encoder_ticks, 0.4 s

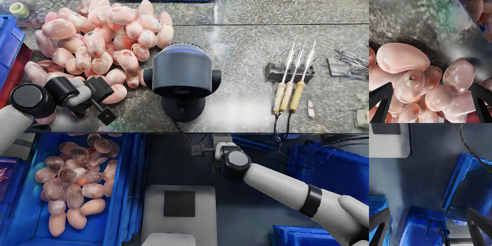R joints -53 72 -74 -141 -7 58 -57, 312 -179 9, 2 0 -100, 100 1 2, 89. L joints -71 68 -60 -109 -24 -11 -79, 468 263 152, 22 20 -95, -71 71 -1, 89. Camera 201 -62 705, 33 3 -94, 2 -100 -2
1443,2868,1208,448,1964,2706,1401,89,1245,2818,1363,812,1770,1917,1152,89

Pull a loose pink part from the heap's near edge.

1443,2868,1208,448,1964,2706,1401,89,1263,2760,1419,922,1703,1788,1181,89
